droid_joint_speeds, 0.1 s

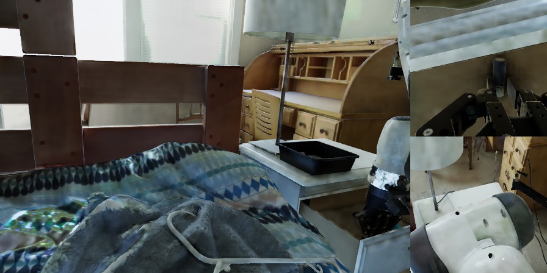R joints -15 59 -7 -136 -13 200 32, 370 -132 -85, 6 -3 -100, 61 79 1, 21. Camera 280 671 359, 63 -73 -25, -75 -66 4

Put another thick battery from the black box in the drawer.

[0.00, -0.01, 0.01, 0.00, 0.01, -0.01, -0.01, 0.76]
